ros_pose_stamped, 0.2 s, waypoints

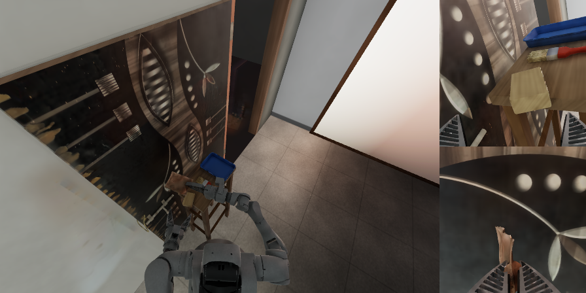R 398 208 -44, 28 96 -6, 1 -7 -100, 10. L 284 261 -209, 93 0 -36, -11 -95 -28, 119. Camera -61 13 906, 62 2 -78, 4 -100 1
right_pose: {position: {x: 0.3984, y: 0.2080, z: -0.0441}, orientation: {x: -0.722, y: 0.091, z: -0.108, w: 0.677}}
right_gripper: {position: 0.0096}
left_pose: {position: {x: 0.2840, y: 0.2614, z: -0.2086}, orientation: {x: -0.816, y: 0.127, z: -0.558, w: 0.087}}
left_gripper: {position: 0.1190}

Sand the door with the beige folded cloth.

right_pose: {position: {x: 0.4025, y: 0.2262, z: 0.0319}, orientation: {x: -0.677, y: 0.102, z: -0.136, w: 0.716}}
right_gripper: {position: 0.0039}
